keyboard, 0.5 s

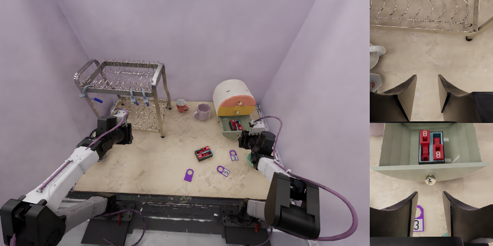R 326 692 447, -4 42 90, 100 3 3, 44. L -306 634 423, 4 66 75, 100 0 -6, 38. Camera 801, -1 78 63, 100 1 0

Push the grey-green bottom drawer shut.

R> a1 f42 w4 i2 x1 L> x1
